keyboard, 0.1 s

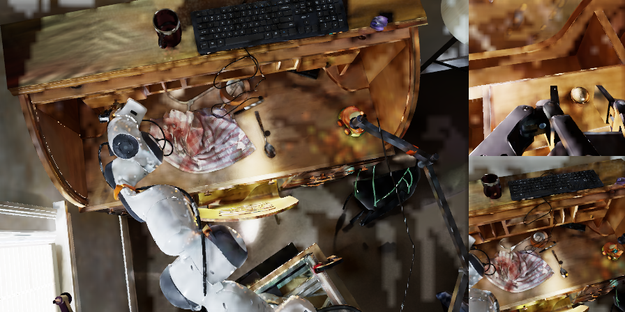R -399 1180 441, -32 73 60, -95 -21 -25, 42. Camera 1385, 0 98 22, 100 0 0

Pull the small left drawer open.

> f1 w1 x1
